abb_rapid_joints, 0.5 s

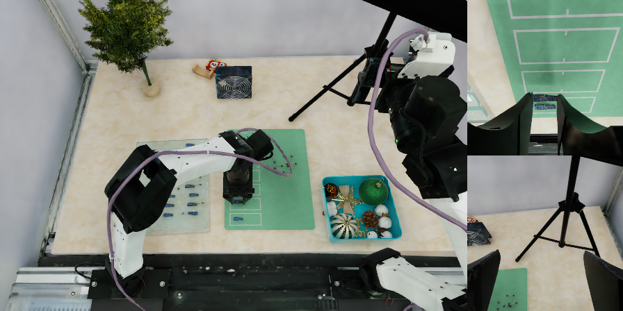R joints 21 56 78 -28 24 4, 315 -265 424, 99 -7 -11, -8 -100 -4, 86. L joints -50 113 80 -52 -5 -49, 223 26 35, 10 -1 -99, -2 -100 0, 27. Camera -155 16 959, 49 2 -87, 0 -100 -2
T_ROB_R: MoveAbsJ [20.5,56.2,78.1,-27.6,24.3,4.3], vmax, fine, tool0;
T_ROB_R: g_MoveTo 86.2;
T_ROB_L: MoveAbsJ [-49.6,112.9,79.7,-52.1,-5.0,-48.5], vmax, fine, tool0;
T_ROB_L: g_MoveTo 27.2;

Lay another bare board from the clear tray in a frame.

T_ROB_L: MoveAbsJ [-49.9,114.2,79.0,-50.4,-6.5,-49.2], vmax, fine, tool0;
T_ROB_L: g_MoveTo 20.3;
